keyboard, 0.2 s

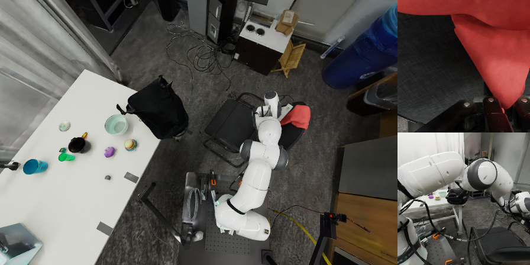R 642 1109 436, 52 85 -12, -65 29 -71, 12. Camera 1089, 0 96 27, 100 0 0

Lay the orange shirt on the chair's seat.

> a3 r31 i2 q1 j2 x12
